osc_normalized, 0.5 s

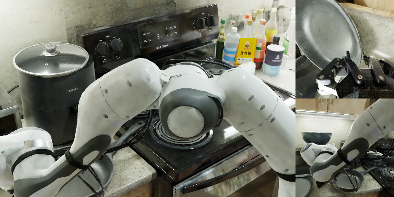R 637 321 -7, 23 -46 -86, 3 88 -47, 40. Camera -144 716 791, 58 -65 -50, -75 -67 0

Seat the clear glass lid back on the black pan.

[-0.094, 0.063, 0.329, 0.068, -0.041, 0.035, 0.10]
